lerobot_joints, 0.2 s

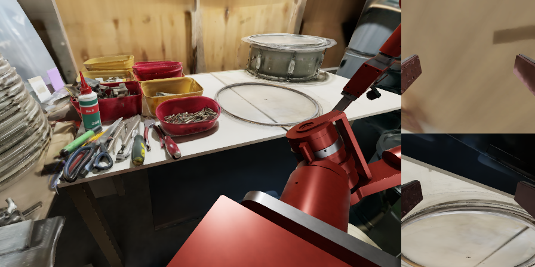R joints 143 59 -117 -89 -47 -111 -15, 48 -731 48, 25 -6 -97, 22 97 0, 94. L joints -46 36 -4 -84 60 -132 -42, 312 479 94, -1 -2 -100, 1 100 -2, 94. Torso joints 360. Base. Head -54 34. Camera 82 -45 329, 49 -67 -56, -81 -58 0
{"right_j1.pos": 142.7, "right_j2.pos": 59.5, "right_j3.pos": -117.1, "right_j4.pos": -88.5, "right_j5.pos": -46.5, "right_j6.pos": -111.0, "right_j7.pos": -14.5, "right_grip.pos": 100, "left_j1.pos": -45.9, "left_j2.pos": 36.2, "left_j3.pos": -3.9, "left_j4.pos": -83.7, "left_j5.pos": 60.2, "left_j6.pos": -131.6, "left_j7.pos": -42.3, "left_grip.pos": 100, "t1.pos": 360.0, "forward.pos": 0.0, "left.pos": 0.0, "turn_left.pos": 0.0, "pan.pos": -54.4, "tilt.pos": 34.3}

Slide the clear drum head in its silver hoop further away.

{"right_j1.pos": 144.4, "right_j2.pos": 59.7, "right_j3.pos": -118.0, "right_j4.pos": -89.4, "right_j5.pos": -46.6, "right_j6.pos": -110.4, "right_j7.pos": -14.9, "right_grip.pos": 100, "left_j1.pos": -45.9, "left_j2.pos": 36.2, "left_j3.pos": -3.9, "left_j4.pos": -83.7, "left_j5.pos": 60.2, "left_j6.pos": -131.6, "left_j7.pos": -42.3, "left_grip.pos": 100, "t1.pos": 360.0, "forward.pos": 0.0, "left.pos": 0.0, "turn_left.pos": 0.0, "pan.pos": -54.3, "tilt.pos": 34.3}
